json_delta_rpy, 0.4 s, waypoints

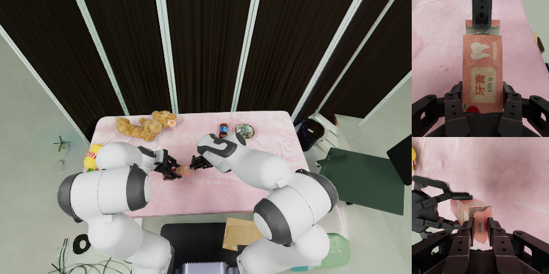R 393 67 186, -3 61 -79, 5 -79 -61, 18. L 387 150 133, 4 -73 -68, -100 -6 0, 44. Camera -116 16 1197, 57 0 -82, 3 -100 2

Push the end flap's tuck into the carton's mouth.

{"right": {"position": {"x": -1.5, "y": 1.5, "z": -2.8}, "rotation": {"roll": -0.9, "pitch": 0.2, "yaw": 0.7}}, "left": {"position": {"x": 0.5, "y": -1.7, "z": 1.2}, "rotation": {"roll": -0.3, "pitch": 0.0, "yaw": -0.2}, "grip": 0.04}}
